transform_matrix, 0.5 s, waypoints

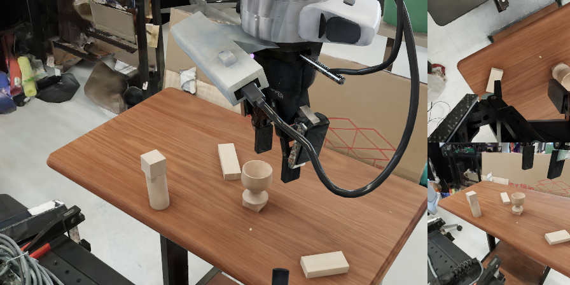R 457 -151 191, 3 0 -100, 41 91 2, 57. Camera 44 -403 550, 63 53 -57, 65 -76 0
matrix: -0.912 0.409 0.031 0.457 0.409 0.912 0.005 -0.151 -0.026 0.017 -1.000 0.191; gripper: 0.057

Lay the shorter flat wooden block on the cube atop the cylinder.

matrix: -0.771 0.636 -0.008 0.508 0.636 0.771 -0.002 -0.219 0.005 -0.006 -1.000 0.059; gripper: 0.058
